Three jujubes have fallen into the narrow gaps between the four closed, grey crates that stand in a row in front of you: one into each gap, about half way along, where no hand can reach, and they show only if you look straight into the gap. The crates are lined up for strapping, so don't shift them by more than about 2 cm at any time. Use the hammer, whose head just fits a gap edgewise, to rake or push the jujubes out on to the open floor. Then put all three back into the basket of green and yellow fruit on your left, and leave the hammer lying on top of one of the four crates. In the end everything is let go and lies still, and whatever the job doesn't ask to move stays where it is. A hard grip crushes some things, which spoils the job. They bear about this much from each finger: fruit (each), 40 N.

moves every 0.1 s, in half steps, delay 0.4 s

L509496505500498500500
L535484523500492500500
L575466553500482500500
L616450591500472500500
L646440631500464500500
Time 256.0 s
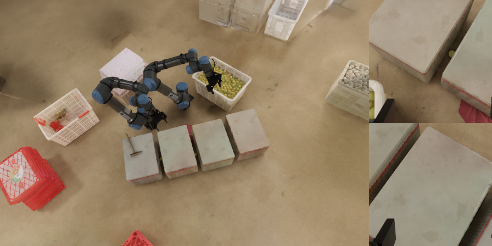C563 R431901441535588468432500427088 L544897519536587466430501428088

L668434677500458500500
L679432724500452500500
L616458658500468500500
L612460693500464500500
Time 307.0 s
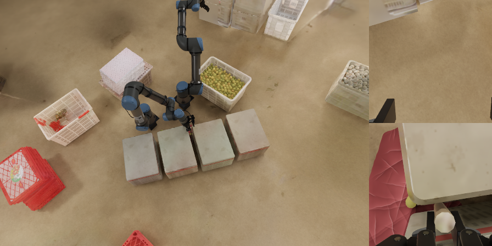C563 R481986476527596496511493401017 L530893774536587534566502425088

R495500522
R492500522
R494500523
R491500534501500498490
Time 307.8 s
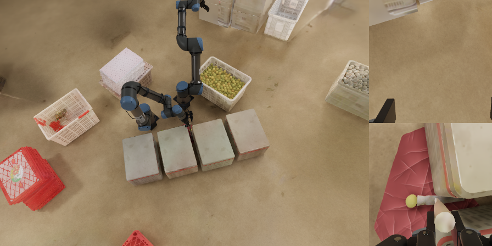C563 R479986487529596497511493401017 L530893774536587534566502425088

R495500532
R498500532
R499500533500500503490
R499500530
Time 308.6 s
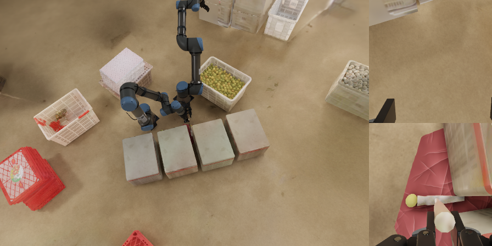C563 R477986499531595498511494401017 L530893774536587534566502425088

R502498520499500502490
R502500517
R498488506499500504490
R491478498
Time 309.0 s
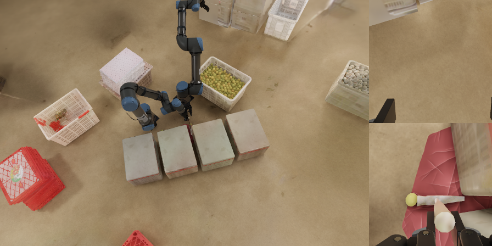C563 R477986503530596497511494401017 L530893774536587534566502425088

R489468491501500506490
R491468492499500504490
R494478495
R497488497
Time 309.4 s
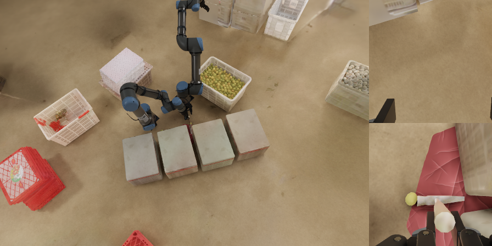C563 R477986505528596496511493401017 L530893774536587534566502425088

hold
hold
hold
hold
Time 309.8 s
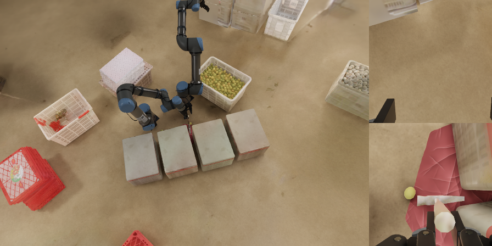C563 R476980504526597496511493401017 L530893774536587534566502425088

R503492505502502501490
R515472517503506503490
R531440535506510502490
R541406551507516503490
R542378562510520503490
R534356569512524504490
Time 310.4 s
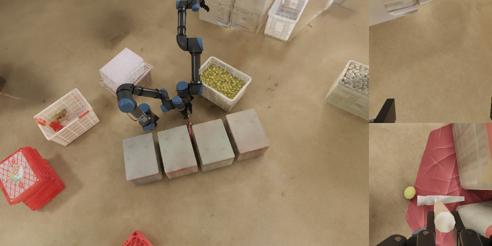C563 R476979504525597496510493401017 L530893774536587534566502425088

R522344569513524506490
R508340563512524507490
R496346553511522506490
R485364541509520505490
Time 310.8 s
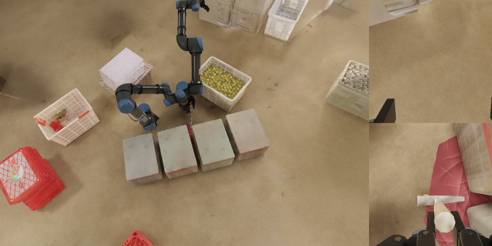C563 R483962513523597499500499400017 L530893774536587534566502425088

R481392531507516503490
R484432520505510504490
R492468509
R497492503
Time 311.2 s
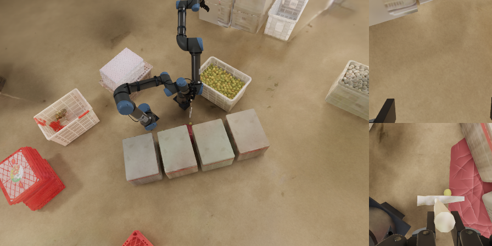C563 R484934524519598503486505401017 L530893774536587534566502425088

hold
hold
hold
R506498499
